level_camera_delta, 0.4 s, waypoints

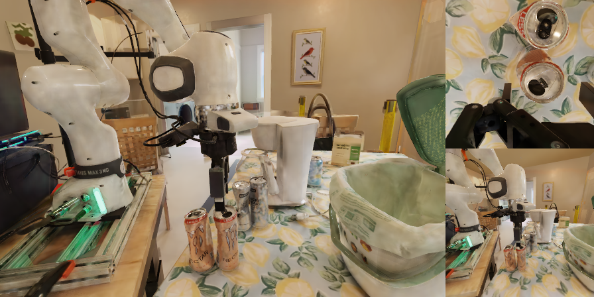R -14 247 448, 0 100 -1, 10 1 100, 76. Camera 426, -1 27 96, 100 5 0

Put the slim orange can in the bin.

R503547500501501501499
